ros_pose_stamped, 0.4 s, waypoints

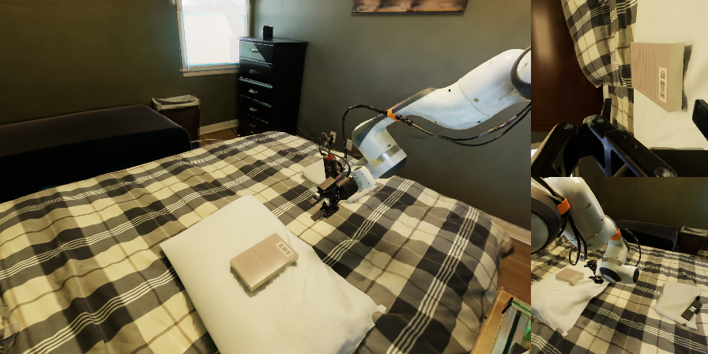R 577 20 206, 11 93 -36, -2 -36 -93, 74. Camera 195 553 698, 65 -57 -51, -64 -77 5
pose: {position: {x: 0.5774, y: 0.0196, z: 0.2060}, orientation: {x: -0.823, y: 0.038, z: -0.039, w: 0.565}}
gripper: {position: 0.0744}

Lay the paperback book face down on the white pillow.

pose: {position: {x: 0.5639, y: 0.0013, z: 0.2203}, orientation: {x: -0.842, y: 0.035, z: -0.023, w: 0.538}}
gripper: {position: 0.0740}
